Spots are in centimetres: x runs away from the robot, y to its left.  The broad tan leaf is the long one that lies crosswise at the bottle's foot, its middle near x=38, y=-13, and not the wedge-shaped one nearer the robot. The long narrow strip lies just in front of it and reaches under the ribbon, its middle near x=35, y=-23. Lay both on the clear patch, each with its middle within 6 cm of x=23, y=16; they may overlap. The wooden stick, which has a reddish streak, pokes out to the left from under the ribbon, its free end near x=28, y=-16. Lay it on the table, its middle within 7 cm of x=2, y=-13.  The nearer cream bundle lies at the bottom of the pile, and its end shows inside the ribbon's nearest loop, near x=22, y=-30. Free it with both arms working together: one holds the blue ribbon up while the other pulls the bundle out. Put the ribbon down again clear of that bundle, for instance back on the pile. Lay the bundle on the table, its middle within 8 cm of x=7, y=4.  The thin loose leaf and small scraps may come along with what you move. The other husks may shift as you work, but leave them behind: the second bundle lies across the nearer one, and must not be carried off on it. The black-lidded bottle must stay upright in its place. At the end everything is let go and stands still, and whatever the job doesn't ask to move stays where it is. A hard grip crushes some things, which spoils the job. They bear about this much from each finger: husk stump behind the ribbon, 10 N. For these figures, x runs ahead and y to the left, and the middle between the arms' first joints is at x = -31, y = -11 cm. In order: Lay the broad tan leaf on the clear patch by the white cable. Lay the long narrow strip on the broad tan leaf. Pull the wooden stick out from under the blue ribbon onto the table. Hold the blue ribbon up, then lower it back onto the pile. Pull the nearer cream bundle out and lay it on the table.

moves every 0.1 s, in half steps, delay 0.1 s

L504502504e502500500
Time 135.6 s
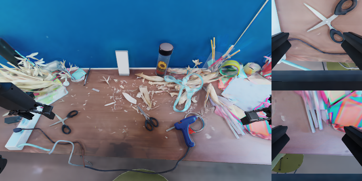C556 R608613284499600502600501499079e632576240 L399617294500600495600500500078e381580254

R504498500 L519506513502504496500e504502500
R504498500 L537512526506510492500e508502502
L556516539507514488500e512502503
L573520550509518484500e516500505
L587522560513522481500e520500507
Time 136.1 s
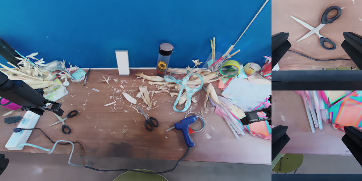C556 R608614284499600502600501499079e632576240 L409619300506600499599494492078e383580255

L599524567515524481500e524500507
L610522573517526479500e527498511
L618520576519528477500e529496511
L624518578523528479500e533496510
L628514580525528479500e535496510
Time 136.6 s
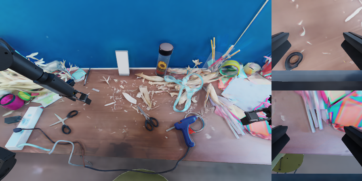C556 R608614284499600502600501499079e632576240 L437625319526596510591479465078e390579257

L628510580527528479500e535494510
L626506578529526481500e535494510
L622504574531526482500e534494508
L618500570533524484500e534494508
L609496567533522486500e534492508
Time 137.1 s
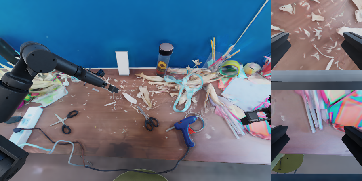C556 R608614284499600502600501499079e632576240 L470627340546585525574478436078e399577260

L601492563533520488500e534492508
L591488558532518490500e532492506
L583488550532516492500e530492505
L572486544530512493500e526494503
L560486537526510495500e522494503
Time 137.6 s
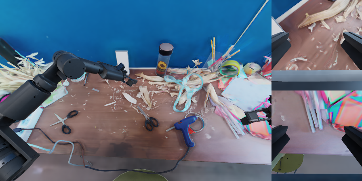C556 R608614284499600502600501499079e632576240 L495625355559571539559495420078e407575262

L550486530522510497500e520494503
L539488524520508497500e516496501
L527490517514504497500e510500500
L514496509508502498500e506500500
L506498502e502500500
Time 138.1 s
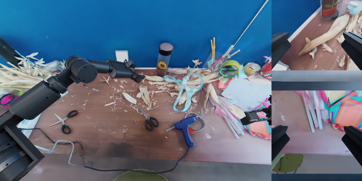C556 R608614284499600502600501499079e632576240 L505622362563562546554508416078e411573263

hold
hold
hold
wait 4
L506510504500498500487
L512518507498496500487
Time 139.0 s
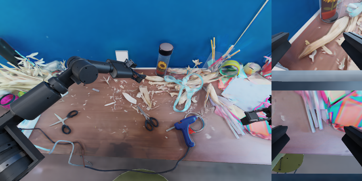C556 R608614284499600502600501499079e632576240 L506622362564561547554509416076e412573263

L508512506498498500490
L508508506
L510514507
L510510505e498486510
L508508504e497484512
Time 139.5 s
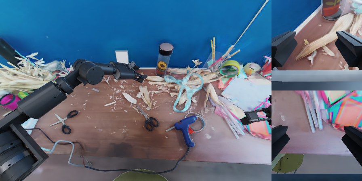C556 R608614284499600502600501499079e632576240 L507626364563562547555508417062e415572263

L506510506
L506514506
L506508504
L506506502
L506508504
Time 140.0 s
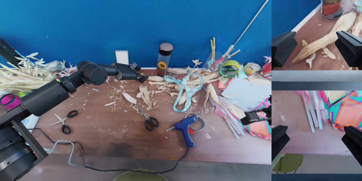C556 R608614284499600502600501499079e632576240 L509629365563562547555508417062e417569265

L506508504e500484510
L506506504e498484510
L502506504
L502506502
L502506500
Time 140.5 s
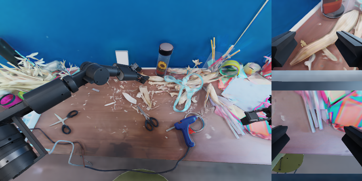C556 R608614284499600502600501499079e632576240 L511631366563562547555508417062e418566266

L502506500
L500506500
L500506500
L502504502e496490506
L502504502e496488508
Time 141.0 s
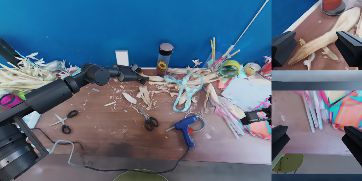C556 R608614284499600502600501499079e632576240 L511633366563562547555508417062e419566266

L500502502
L500504500
L500504500
L500504500
L500504500
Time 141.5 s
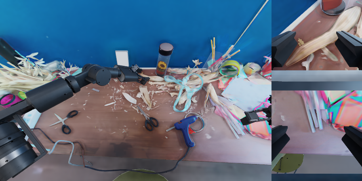C556 R608614284499600502600501499079e632576240 L511633366563562547555508417062e419564267

L500506500
L500504500
L500504500
hold
hold
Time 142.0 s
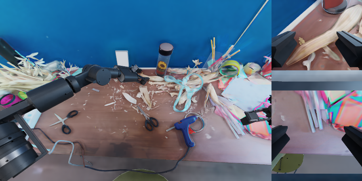C556 R608614284499600502600501499079e632576240 L511634366563562547555508417063e420564267

hold
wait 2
L498500494502504502496
L494498490502506502500
L493498488500508502495
L492500490500508504495
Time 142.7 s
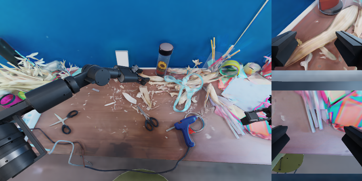C556 R608614284499600502600501499079e632576240 L511634365564561546552510415060e418565267

L496498490500506502492
L494498490500506502493
L494498492500508502494
L494498490500508502500
L494498490500506502495
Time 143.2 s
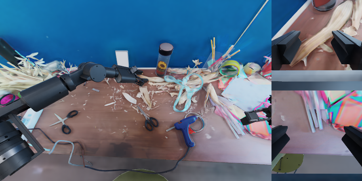C556 R608614284499600502600501499079e632576240 L510633362566563542545512411049e416564267

L494500490500506502500
L496500490500508502493e492488508
L496500490500508502495e494484508
L494498492498506502493
L496498492500506502500
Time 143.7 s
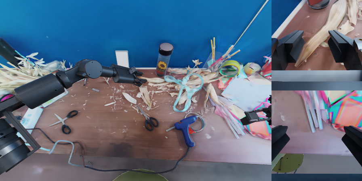C556 R608614284499600502600501499079e632576240 L509633359567564537538513409040e413563269

L498498492500508502495
L498500490500508502500
L498500490500506500495
L496500490500508502500
L496500492500508502495
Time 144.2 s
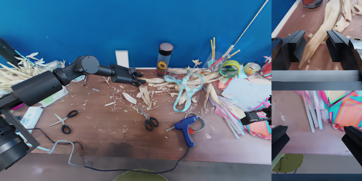C556 R608614284499600502600501499079e632576240 L508633357569565533532514406033e413561269

L498498492500506502500
L498498490500506502500
L497500488500508502500
L498500490500508502500
L500498492500508502500
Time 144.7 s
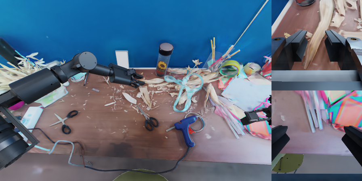C556 R608614284499600502600501499079e632576240 L506633355569566528525515404029e413560270

L498500490500508502495
L497500488500506502495
L498498494500506500492
L498498498500506500492e510478507
L500498500500502500492
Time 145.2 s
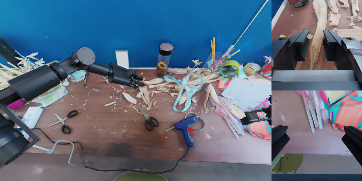C556 R608614284499600502600501499079e632576240 L506633352570567524518516403021e414558270

L502498502500500500492
L500500500500500500492
L500500500498498500495
L500500500500500500495
L500500500500500500506
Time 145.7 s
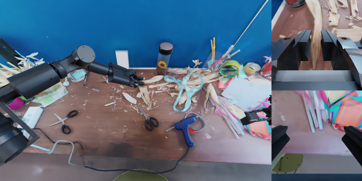C556 R608614284499600502600501499079e632576240 L506632352570567523517516403016e415556271

hold
L490496498
L480494497
L472494497
L474492497
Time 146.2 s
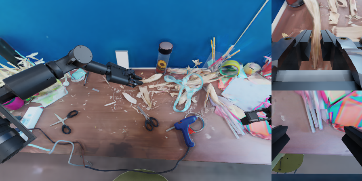C556 R608614284499600502600501499079e632576240 L504631352570567523517516403014e410558271

L470474495500500500506
L466458494500500500506
L458446494
L458436492500500502506
L500500500500500500506
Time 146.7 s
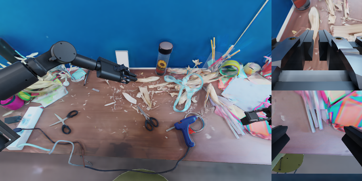C556 R608614284499600502600501499079e632576240 L495621350571567523517515403007e398559271

L500500500
L496486490498500500506
L490490502
L500502498498500500506
L500500498498500500506
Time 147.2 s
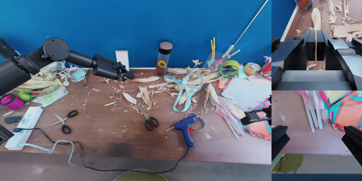C556 R608614284499600502600501499079e632576240 L493619351570567524518516403001e395558271

hold
L500500500500500500506
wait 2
L500502504502500500524
L502502508504500502524
L502502508504500502520
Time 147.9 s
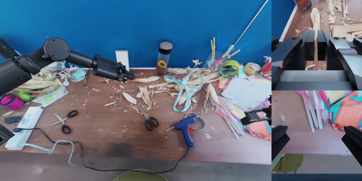C556 R608614284499600502600501499079e632576240 L494619351570567524518516403011e395558271

L502502508502500502505
L500502506
L502502506502500500500
L502502506
L500500504502500500500
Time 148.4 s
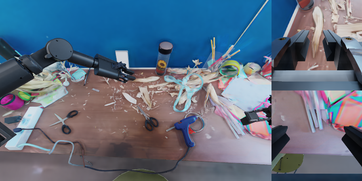C556 R608614284499600502600501499079e632576240 L494620353569568525518518403022e396558271

L500500504502500502522
L500502504502500502522
L502500504502500500516
L502502504
L502502504502500502500
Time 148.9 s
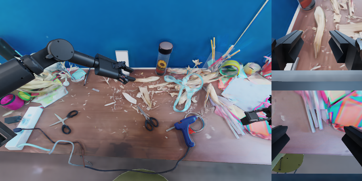C556 R608614284499600502600501499079e632576240 L494620354569568526518520404043e397558271

L500502506
L500502506e510508498
L502500504502500500500e508508498
L504500502
hold
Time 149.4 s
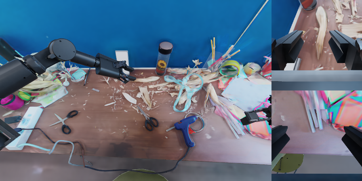C556 R608614284499600502600501499079e632576240 L495620355568568527517522404043e399558271

hold
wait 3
L502504502498498498500
L504506502496496496500
L506506500494494494496
L506506500494494494500
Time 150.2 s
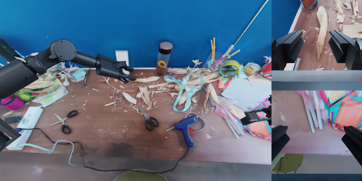C556 R608614284499600502600501499079e632576240 L495621356569567528519520404043e399558271

L504508500492494496495
L504508502492494494500
L510512502494496494500
L512514501496496496500
L514514501
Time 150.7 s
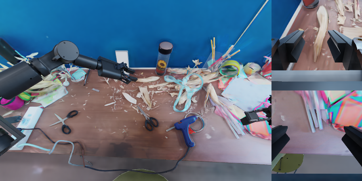C556 R608614284499600502600501499079e632576240 L497624356570566527525513404038e402559271

L512514501
L510512500
L508508500
L508508502
L508510502
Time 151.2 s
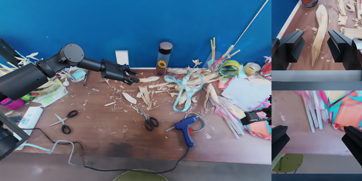C556 R608614284499600502600501499079e632576240 L499627356571566527526512404038e406559271

L506510502
L506508500
L506506500
L504504502
L502506500
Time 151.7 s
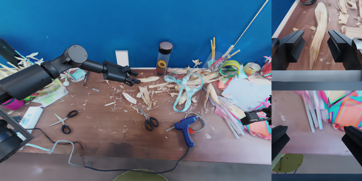C556 R608614284499600502600501499079e632576240 L501630356571566527526512404038e409559271

L502506500
L500506500
L502506500
L502506500
hold
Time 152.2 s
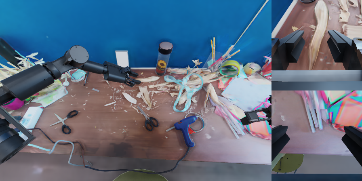C556 R608614284499600502600501499079e632576240 L501631356571565527526512404038e410559271

L500502500
L500504500
L500504500e506490504
L500504500e506490504
L500504500
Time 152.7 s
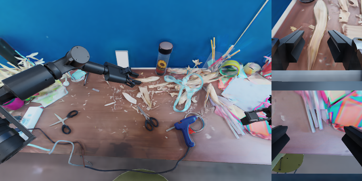C556 R608614284499600502600501499079e632576240 L502632356571565527526512404038e411558271

L500506500
L500506500
L500504500
L500502500
L500502500500500500495
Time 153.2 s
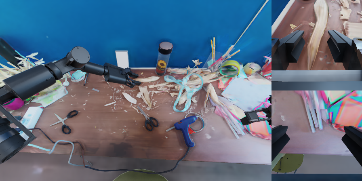C556 R608614284499600502600501499079e632576240 L501633356571565527526512404038e411558271

L500502500500500500495e508494502
L502500500500500500492
L500500500500500500492
L500500500500500500492
L500500500500500500494
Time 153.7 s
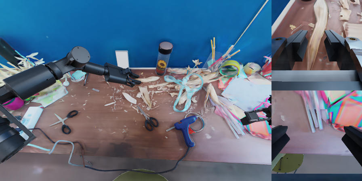C556 R608614284499600502600501499079e632576240 L501633356571565527526512404026e412557271

hold
hold
hold
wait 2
L500502500500500500495
L500500500500500500495
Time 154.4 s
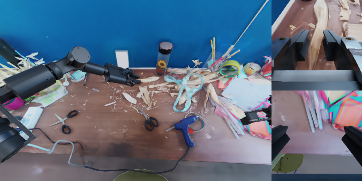C556 R608614284499600502600501499079e632576240 L502633356571565527526512404022e412557271

L500500500500500500492
L500500500500500500492
L500500500500500500495
L500500500500500500495
L500500500500500500506
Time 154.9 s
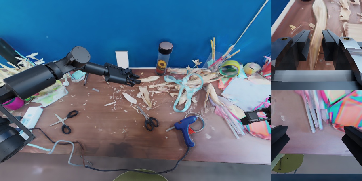C556 R608614284499600502600501499079e632576240 L502633356571565527526512404019e411557271

hold
hold
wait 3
L492494498
L484490497
L478490497
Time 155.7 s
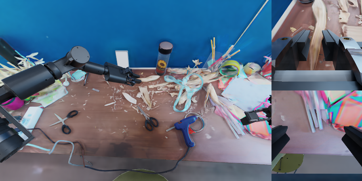C556 R608614284499600502600501499079e632576240 L501632356571565527526512404019e409558271

L480488497
L474474495
L470460493
L466452496
L466448496
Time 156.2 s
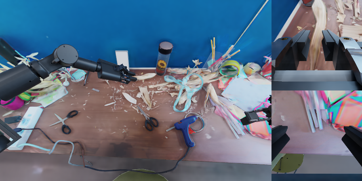C556 R608614284499600502600501499079e632576240 L495624355571565527526512404019e398559271

L470456495
L476466497
L488484499
L496496500e502506498
Le506508498
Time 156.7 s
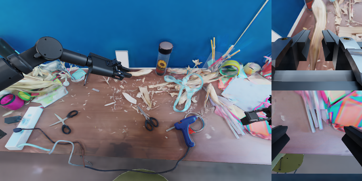C556 R608614284499600502600501499079e632576240 L489616354571565527526512404019e390557271

hold
hold
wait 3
L490504493498500498500e492508494
L457518474494500494500e463532478
L412532452490500491500e430558453
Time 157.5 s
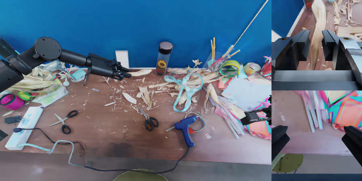C556 R608614284499600502600501499079e632576240 L487616352572564526526511404019e387560268

L369538434490500491500e402572427
L338534422494500492500e389572405
L317526413500500498506e384560390
L317518407504502506500e392540385
L337508410508506510500e409520394
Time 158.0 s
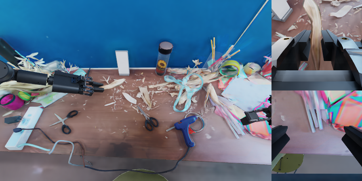C556 R608614284499600502600501499079e632576240 L449623334576561523525506403016e363575248

L376502424509506512500e432506417
L425502450504504510500e459500450
L471502479e485498483
L494500496
hold
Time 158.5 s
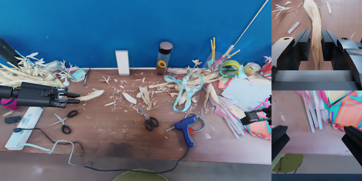C556 R608614284499600502600501499079e632576240 L426623320572565524521512403016e349578232

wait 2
L500510500
L500522500
L502526498
L502524500
L500524500
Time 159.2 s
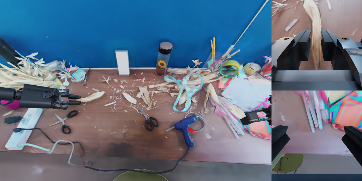C556 R608614284499600502600501499079e632576240 L426627320572565524521512403016e350579232

L500524500
L500518500
L500514500
L500508500498500500515
L500504500498500500515
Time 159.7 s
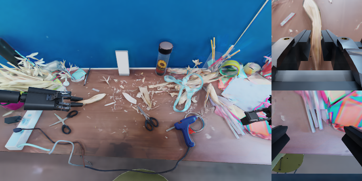C556 R608614284499600502600501499079e632576240 L426632320572565523521512403017e351580231

L500500502500500500512
hold
hold
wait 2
L500482500
L502462500
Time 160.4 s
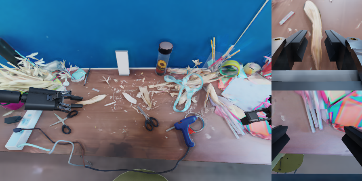C556 R608614284499600502600501499079e632576240 L427632320572565523521511403029e351580232

L514444505500500500508
L522432509502500500508
L527428511502500500513
L529432511500500500510
L522446509502502500510
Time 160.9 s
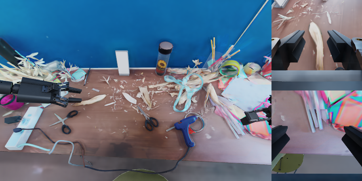C556 R608614284499600502600501499079e632576240 L432616322573565523521511403039e350576236

L516460505502502500506
L508480504
L502494502
hold
hold
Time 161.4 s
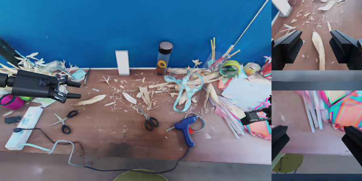C556 R608614284499600502600501499079e632576240 L434609323573565523520512403045e351573239

L500490500
L500478500
L500476500
L500478500
L500486500
L500496500
